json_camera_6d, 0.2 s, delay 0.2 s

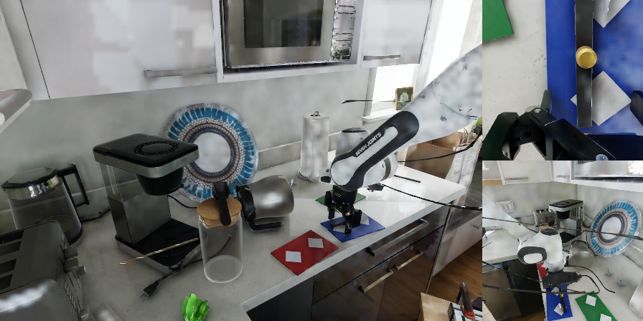R 335 222 920, 3 91 42, 36 38 -85, 80. Camera 576, -3 -92 -38
{"arm": {"position": [0.335, 0.222, 0.920], "rotation": [0.931, -0.174, 0.320, 0.363, 0.383, -0.850], "gripper": 0.080}}

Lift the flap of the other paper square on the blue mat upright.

{"arm": {"position": [0.332, 0.210, 0.919], "rotation": [0.928, -0.173, 0.329, 0.372, 0.404, -0.836], "gripper": 0.081}}
